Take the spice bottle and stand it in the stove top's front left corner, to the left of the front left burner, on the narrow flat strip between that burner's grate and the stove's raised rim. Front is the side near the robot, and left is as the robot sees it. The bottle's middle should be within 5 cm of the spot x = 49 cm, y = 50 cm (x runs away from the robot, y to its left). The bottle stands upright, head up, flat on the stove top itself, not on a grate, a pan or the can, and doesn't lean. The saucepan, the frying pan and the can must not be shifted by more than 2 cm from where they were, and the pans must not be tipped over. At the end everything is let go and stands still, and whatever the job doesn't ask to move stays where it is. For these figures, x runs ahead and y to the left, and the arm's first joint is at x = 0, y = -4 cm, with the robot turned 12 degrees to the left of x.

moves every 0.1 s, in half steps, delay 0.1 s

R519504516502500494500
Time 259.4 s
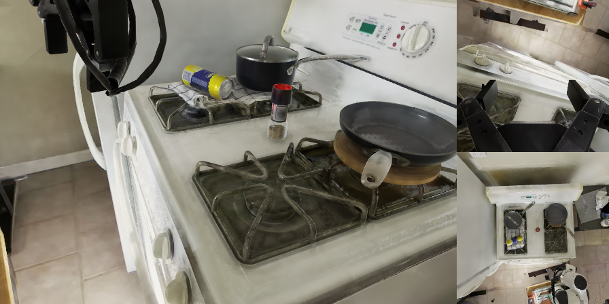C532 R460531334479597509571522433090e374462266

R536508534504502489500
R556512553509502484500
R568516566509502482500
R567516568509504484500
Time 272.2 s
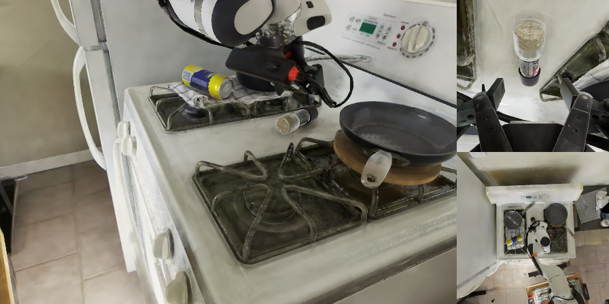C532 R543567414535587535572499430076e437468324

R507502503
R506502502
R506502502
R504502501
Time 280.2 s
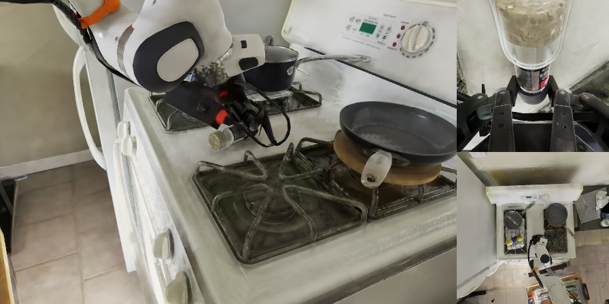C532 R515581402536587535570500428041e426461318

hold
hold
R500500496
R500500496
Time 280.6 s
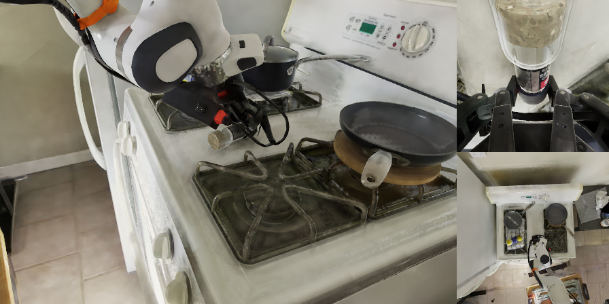C532 R514581403536586535570500428041e426461318

R500500496
R500500496
R500500496
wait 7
R500500500500500500521
R500500500500500500521
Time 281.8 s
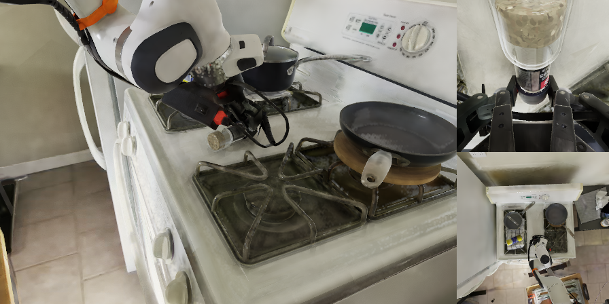C532 R514581402536586535569500428041e426461318

R500500500500500500521
R501498503500500500514
R503496503500500500505
R503494503
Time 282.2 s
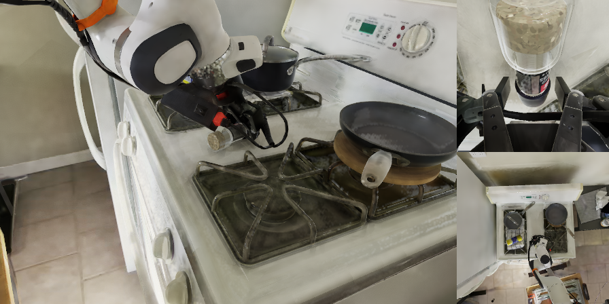C532 R514582401536587535569500428062e426461318

R503494503
R502496505
R502498505
R500498504
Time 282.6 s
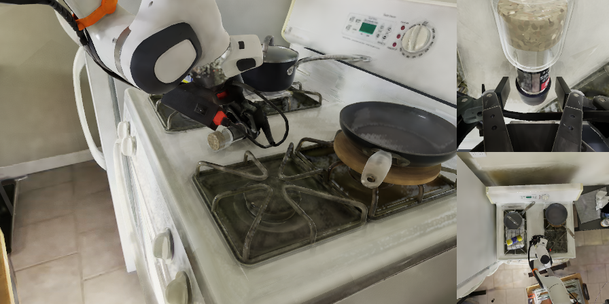C532 R514581402536586535570500428063e426461318

R501500503
hold
R500500500489500511500
R498498499478500523500
R500494500470500531500
R503486503467500534500
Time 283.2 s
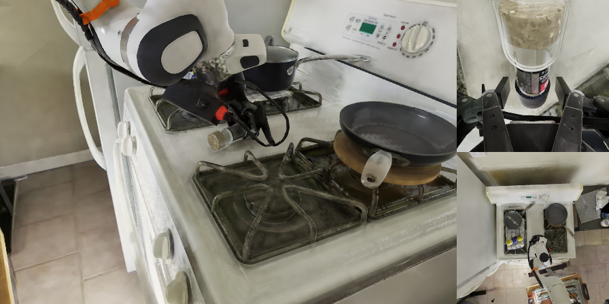C532 R513582401528592527570500428063e426461318

R505488504466500536500
R506496507464500535500
R509506510464500537500
R512516513464500537500
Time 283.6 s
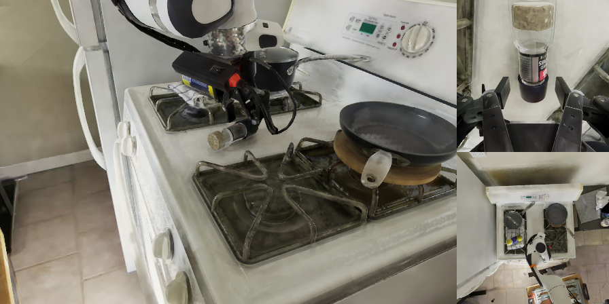C532 R512578399510599510570500428063e427463320

R513522516464500537500
R517526517464500537500
R516528519464500537500
R518528520463500539500
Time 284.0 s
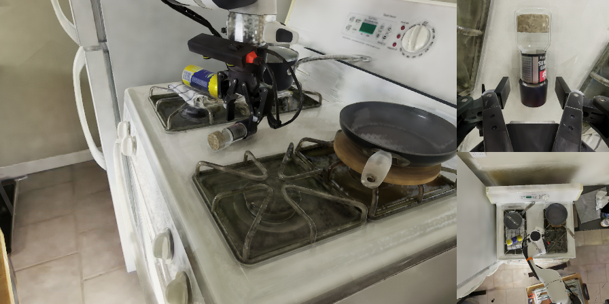C532 R511577398491599490570499428063e434470328

R517530522465500540500
R518532525465500540500
R517534528466500540500
R516536530468500541500
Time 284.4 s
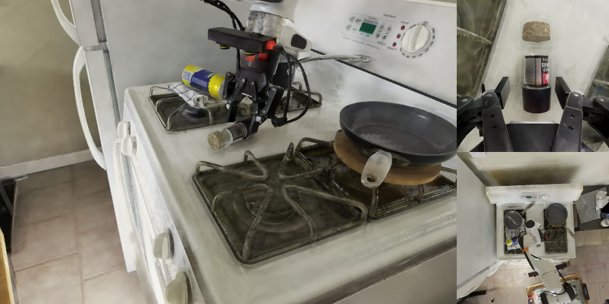C532 R511578396473591470570497428063e444485339

R516534535479500530493
R525526545496500516493
R532504554509500506495
R518494542512502503500
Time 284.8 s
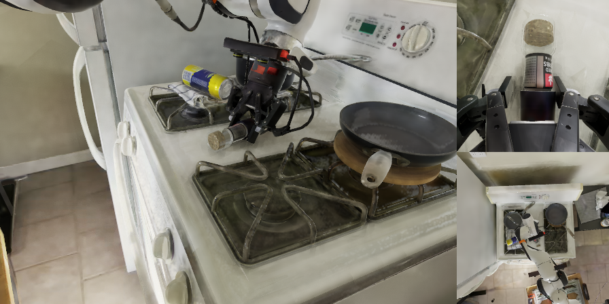C532 R512582397463583458570495429056e453502346

R507498531511502504500
R499510523509502506500
R497516518508502507500
R498514514507502505500
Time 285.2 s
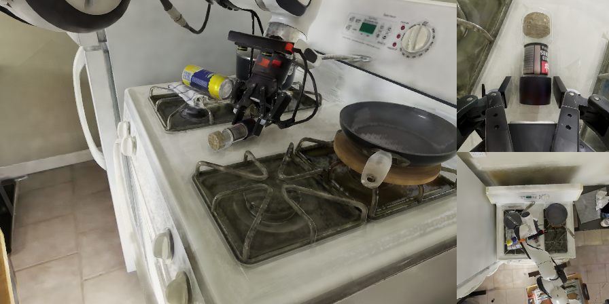C532 R513581399463584460570498429057e455507347

R498508510
R498498506
R499494504500500500460
R497492501500498500460
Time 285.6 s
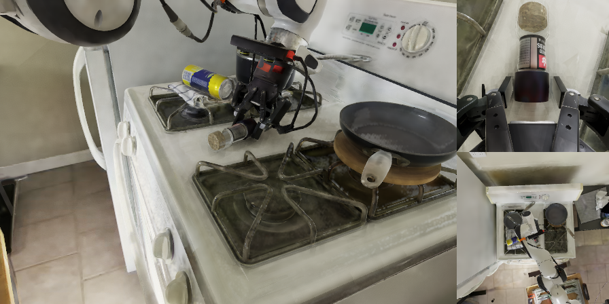C532 R513583400461584463569500428054e456509347

R498496499498500499460
R499500497498500499460
R497500497498500499460
R497500497498500499460
